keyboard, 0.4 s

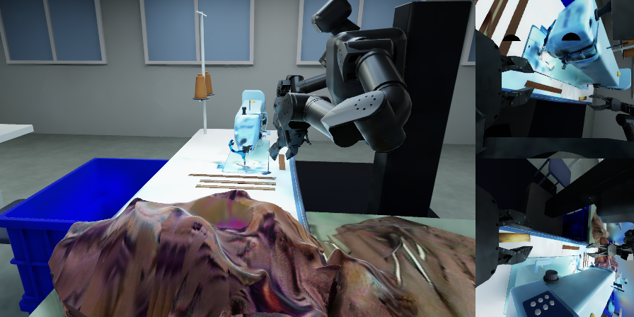R 235 376 1604, 3 71 -71, -100 0 -4, 49. L 162 382 1164, -11 72 69, 98 -2 17, 43. Camera 446, 0 32 95, 100 0 0

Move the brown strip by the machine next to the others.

R> x1 L> d13 r3 w16 i1 e14 j1
